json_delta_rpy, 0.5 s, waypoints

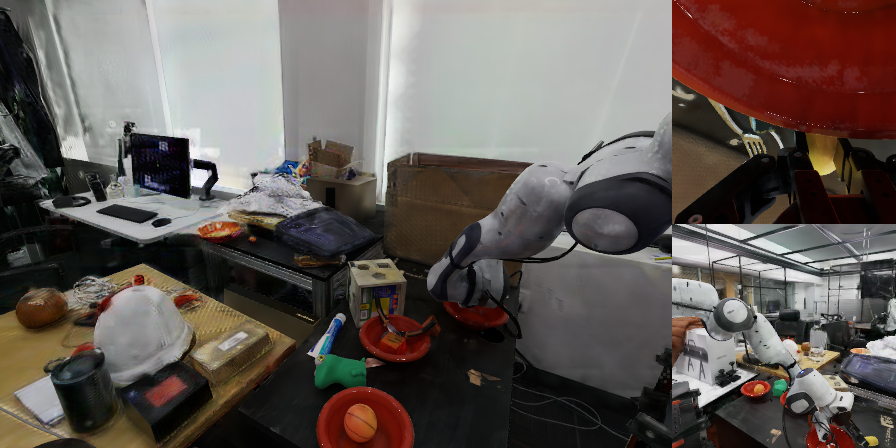R 697 -316 39, 44 -46 -77, 55 82 -18, 24. Camera 244 584 604, 71 -61 -35, -65 -76 1

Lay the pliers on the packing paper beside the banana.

{"arm": {"position": {"x": -0.3, "y": 1.4, "z": -1.1}, "grip": 0.48}}
